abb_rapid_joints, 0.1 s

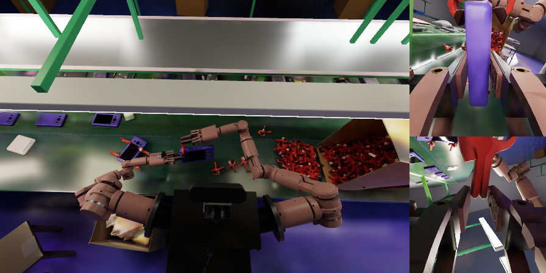R joints -48 116 113 -54 53 89 100, 371 160 286, -20 96 -20, -97 -16 20, 21. L joints -75 -60 121 -94 31 -48 -64, 329 176 166, 17 -99 0, -94 -16 31, 22. Camera -129 31 1253, 48 1 -88, 3 -100 0
T_ROB_R: MoveAbsJ [-48.0,116.4,113.5,-53.7,52.7,89.4,99.5], vmax, fine, tool0;
T_ROB_R: g_MoveTo 20.8;
T_ROB_L: MoveAbsJ [-74.9,-59.9,121.2,-93.6,31.2,-47.9,-63.7], vmax, fine, tool0;
T_ROB_L: g_MoveTo 21.9;

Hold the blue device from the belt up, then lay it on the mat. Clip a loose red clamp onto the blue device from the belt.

T_ROB_R: MoveAbsJ [-49.1,116.7,113.2,-54.4,52.9,89.1,98.6], vmax, fine, tool0;
T_ROB_R: g_MoveTo 0.0;
T_ROB_L: g_MoveTo 0.0;
